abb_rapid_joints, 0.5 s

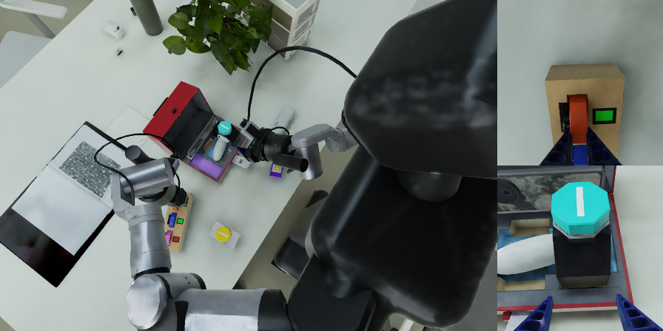R joints -9 -21 54 -113 30 69 -27, 358 -71 58, 78 4 -63, 4 -100 -1, 55. L joints -61 46 -58 -74 68 80 116, 420 227 65, -1 0 -100, -91 -41 1, 14. Camera 154 190 918, 15 -22 -96, -83 -56 0
T_ROB_R: MoveAbsJ [-9.4,-21.3,53.7,-113.2,30.2,69.1,-26.5], vmax, fine, tool0;
T_ROB_R: g_MoveTo 55.0;
T_ROB_L: MoveAbsJ [-60.6,46.3,-58.2,-73.9,67.9,80.0,115.9], vmax, fine, tool0;
T_ROB_L: g_MoveTo 13.7;

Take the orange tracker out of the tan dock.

T_ROB_L: MoveAbsJ [-55.7,61.6,-53.2,-95.7,72.1,84.8,100.1], vmax, fine, tool0;
T_ROB_L: g_MoveTo 0.0;
